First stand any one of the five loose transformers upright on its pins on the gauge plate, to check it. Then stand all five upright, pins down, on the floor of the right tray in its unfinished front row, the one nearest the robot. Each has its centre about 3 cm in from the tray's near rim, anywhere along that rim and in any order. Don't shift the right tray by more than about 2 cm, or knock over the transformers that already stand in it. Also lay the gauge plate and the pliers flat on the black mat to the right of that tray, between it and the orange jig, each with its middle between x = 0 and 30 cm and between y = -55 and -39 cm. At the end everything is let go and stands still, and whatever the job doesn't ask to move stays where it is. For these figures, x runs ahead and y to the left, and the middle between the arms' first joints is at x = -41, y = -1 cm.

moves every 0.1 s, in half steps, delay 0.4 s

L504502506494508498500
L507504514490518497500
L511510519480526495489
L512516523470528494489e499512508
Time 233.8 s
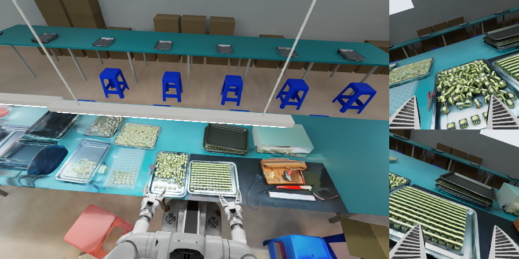C547 R570776364503535594594468509119e540739203 L445777373507535593595527483119e382715236

L516512531466524494485e483534547
L515504541467520492492
L519502549466516494486
L519504551464510496491
L515502553466504500487
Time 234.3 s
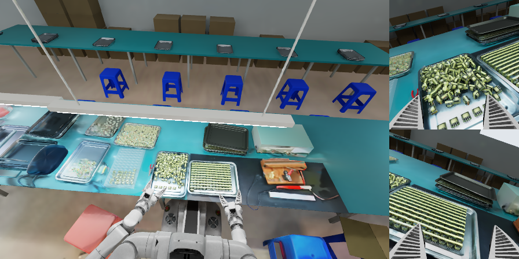C547 R570776364503535594594468509119e540739203 L447779377525550583591517462105e380711239

L513500551468502502492
L511502541474498504490
L508504534480494507495
L510504523486494505494
L507502520490496505500
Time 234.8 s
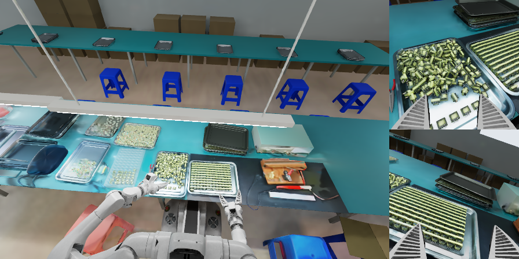C547 R570776364503535594594468509119e540739203 L452782386536572560588495453082e373708269

L507504516492498503500
L506476532496498502500
L505462546500496502495e503512552
L505462548498494504494e504514560
L509462550498492506493e505526572
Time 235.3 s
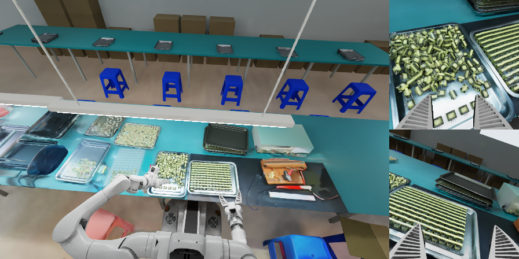C547 R570776364503535594594468509119e540739203 L454787389532582547590490457072e375696290

L513462553496492506500e509542582
L520460555496492506494e516544589
L524462555496492506500e520532591
L525462552498494506494e521486581
L521466545498494506500
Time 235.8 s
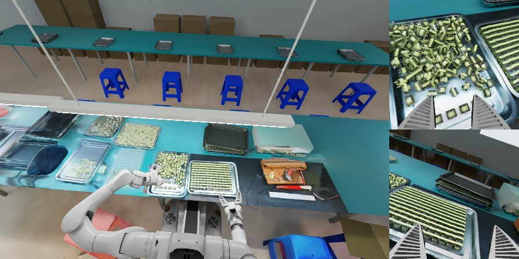C547 R570776364503535594594468509119e540739203 L455790391527587541592489462064e376701300

L511464543500490506493
L509462542502490506495
L512464535502490506493
L516468531503490508500
L518468533503490510492
